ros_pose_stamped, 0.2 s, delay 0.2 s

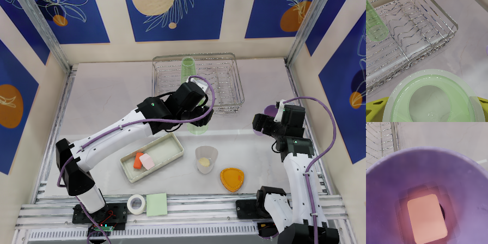R 276 -336 185, 73 -3 -68, -20 -96 -18, 80. L 286 -67 283, 59 -42 -68, -54 -84 5, 66. Camera -169 -18 968, 50 0 -86, -2 -100 -2
right_pose: {position: {x: 0.2759, y: -0.3364, z: 0.1852}, orientation: {x: -0.907, y: 0.131, z: -0.399, w: 0.041}}
right_gripper: {position: 0.0801}
left_pose: {position: {x: 0.2859, y: -0.0665, z: 0.2827}, orientation: {x: 0.883, y: -0.251, z: 0.374, w: 0.134}}
left_gripper: {position: 0.0665}

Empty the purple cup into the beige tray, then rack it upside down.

right_pose: {position: {x: 0.3182, y: -0.2273, z: 0.2279}, orientation: {x: -0.870, y: 0.130, z: -0.394, w: 0.268}}
right_gripper: {position: 0.0391}
left_pose: {position: {x: 0.4018, y: -0.0249, z: 0.2936}, orientation: {x: 0.882, y: -0.247, z: 0.384, w: 0.118}}
left_gripper: {position: 0.0262}
